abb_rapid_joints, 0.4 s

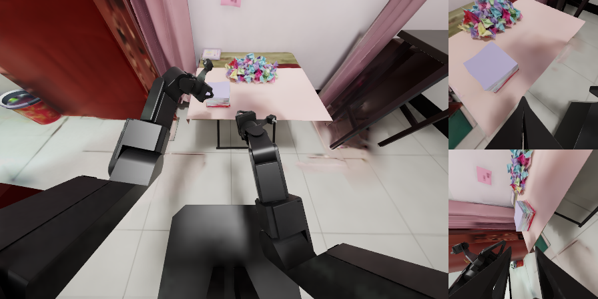R joints -8 -10 15 -105 -68 -42 11, 601 -45 139, 92 23 -31, -26 -24 -94, 40. L joints 42 -10 -15 67 31 -38 -65, 708 81 162, 46 -55 -70, -77 -64 0, 0. Torso joints 200. Base. Camera 216 23 526, 50 0 -86, 0 -100 0
T_ROB_R: MoveAbsJ [-7.6,-9.9,14.6,-105.3,-67.7,-42.2,11.1], vmax, fine, tool0;
T_ROB_R: g_MoveTo 39.6;
T_ROB_L: MoveAbsJ [41.8,-9.6,-14.8,67.4,31.1,-38.1,-65.2], vmax, fine, tool0;
T_ROB_L: g_MoveTo 0.0;
Set_torso [200.0];
Set_base [0.0,0.0,0.0];

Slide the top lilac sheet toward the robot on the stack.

T_ROB_R: g_MoveTo 39.2;
Set_base [20.0,2.6,0.0];
